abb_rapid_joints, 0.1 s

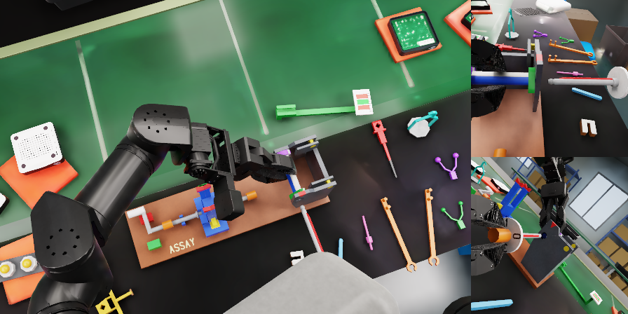R joints 55 -29 35 -102 -52 -56 12, 160 -163 110, 96 20 -18, 1 -71 -70, 20. L joints -69 9 -94 -49 -28 -55 -21, 376 -159 115, -26 -69 -67, 0 70 -72, 19. Camera 153 38 1142, 28 -9 -96, -32 -95 0
T_ROB_R: MoveAbsJ [54.5,-28.6,35.1,-101.7,-52.1,-55.5,12.3], vmax, fine, tool0;
T_ROB_R: g_MoveTo 20.0;
T_ROB_L: MoveAbsJ [-69.5,9.1,-94.5,-49.0,-27.6,-54.6,-20.6], vmax, fine, tool0;
T_ROB_L: g_MoveTo 19.4;

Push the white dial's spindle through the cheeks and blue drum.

T_ROB_R: MoveAbsJ [53.9,-28.6,34.7,-101.7,-51.5,-55.3,11.7], vmax, fine, tool0;
T_ROB_R: g_MoveTo 6.7;
T_ROB_L: g_MoveTo 5.3;
